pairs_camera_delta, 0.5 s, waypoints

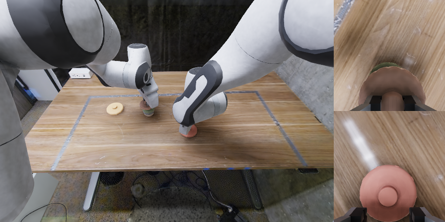R 113 60 732, 1 69 72, 48 -64 60, 43. L -101 -49 789, 3 69 72, 51 61 -60, 21. Camera 629, -1 -69 -72

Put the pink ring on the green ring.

R: position x=+0 y=+0 z=+0 rotation rx=+0.0 ry=+0.0 rz=+0.0 grip=+1 | L: position x=+4 y=-1 z=+9 rotation rx=-0.6 ry=-1.4 rz=+0.1 grip=-21
